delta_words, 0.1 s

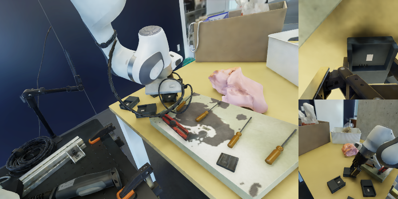R 22 350 619, 9 91 40, -97 0 23, 66. Camera 377, -11 49 86, 97 22 0

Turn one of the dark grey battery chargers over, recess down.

R left 1 up 31 near 2 tipnear 6 ccw 4 tipleft 1 close 40
